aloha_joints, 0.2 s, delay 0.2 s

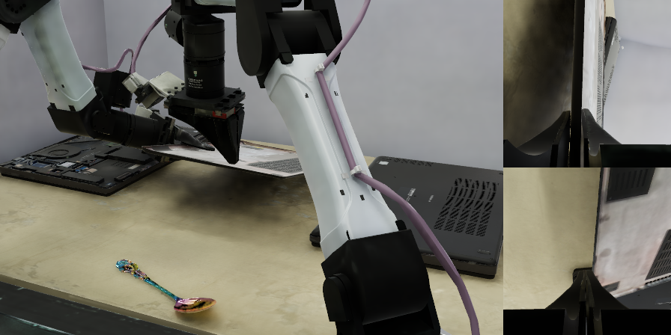R joints 50 134 131 -81 2 -42, 317 16 118, 9 5 -99, 100 1 9, 0. L joints -3 124 58 44 33 -77, 493 157 56, 74 -58 -33, 27 -20 94, 7. Camera -503 -410 418, 85 40 -33, 43 -90 0
[-0.047, 2.166, 1.007, 0.762, 0.575, -1.352, 0.08, 0.868, 2.338, 2.285, -1.415, 0.038, -0.730, 0.00]

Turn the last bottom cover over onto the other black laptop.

[-0.046, 2.167, 0.994, 0.846, 0.576, -1.393, 0.00, 0.910, 2.227, 2.141, -1.291, 0.100, -0.649, 0.16]
